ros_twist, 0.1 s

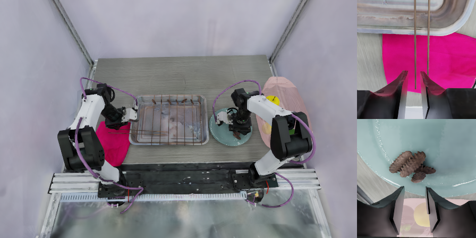R 238 -295 47, -8 0 -100, 99 -13 -8, 34. L 274 315 98, -1 -28 -96, -100 1 1, 17. Camera -154 37 941, 47 -1 -88, -5 -100 -1

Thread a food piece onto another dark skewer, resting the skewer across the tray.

right_twist: {linear: {x: 0.000, y: 0.001, z: -0.017}, angular: {x: 0.00, y: 0.00, z: 0.00}}
right_gripper: {position: 0.032}
left_twist: {linear: {x: 0.000, y: 0.000, z: 0.000}, angular: {x: 0.00, y: 0.00, z: 0.00}}
left_gripper: {position: 0.018}
